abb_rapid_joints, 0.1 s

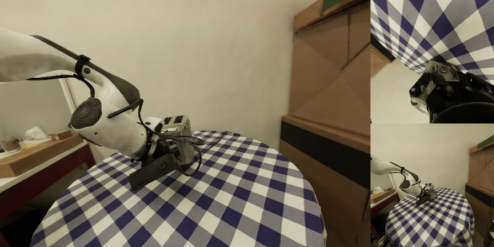R joints 43 72 -44 -106 156 153 -142, 648 -84 65, 66 -10 -74, -29 88 -38, 46. Camera 247 -313 336, 90 34 -27, 32 -94 -14
MoveAbsJ [43.1,71.6,-44.0,-106.3,156.2,152.6,-142.1], vmax, fine, tool0;
g_MoveTo 46.0;

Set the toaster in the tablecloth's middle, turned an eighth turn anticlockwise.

MoveAbsJ [44.1,54.1,-45.2,-117.1,132.4,155.6,-128.0], vmax, fine, tool0;
g_MoveTo 45.8;
